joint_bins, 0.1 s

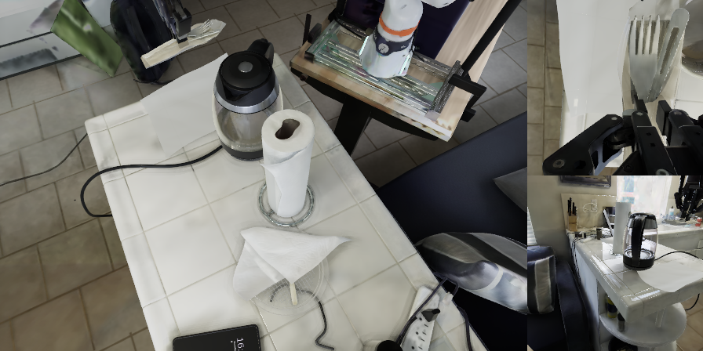R joints -23 22 -8 -74 10 94 -11, 598 -295 228, 4 13 -99, 34 93 13, 15. Camera 966 168 725, -37 -26 -89, -57 82 1

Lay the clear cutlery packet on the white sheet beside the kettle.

127 128 128 114 129 143 125 0
